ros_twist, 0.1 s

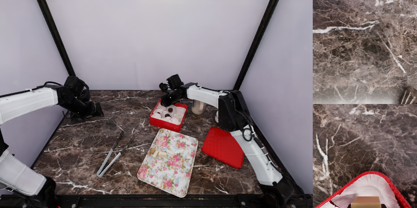R 537 -37 57, 48 43 -76, 55 -83 -11, 24. L 347 322 123, 39 -19 -90, 13 -96 26, 95. Camera -171 11 658, 76 0 -65, 0 -100 0

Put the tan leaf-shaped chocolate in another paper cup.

right_twist: {linear: {x: -0.002, y: -0.002, z: -0.004}, angular: {x: 0.00, y: 0.02, z: 0.01}}
right_gripper: {position: 0.013}
left_twist: {linear: {x: 0.000, y: 0.000, z: 0.000}, angular: {x: 0.00, y: 0.00, z: 0.00}}
left_gripper: {position: 0.095}
